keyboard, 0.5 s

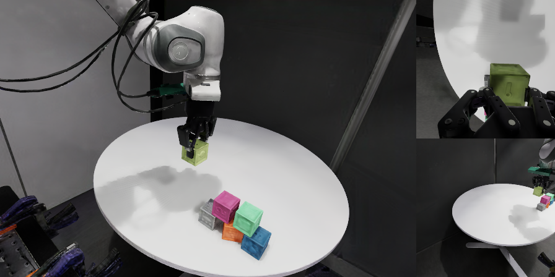R 1 318 537, 1 100 -2, 60 1 80, 49. Camera 517, 5 45 89, 99 -11 0

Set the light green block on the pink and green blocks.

> d45 f5 s39 x40
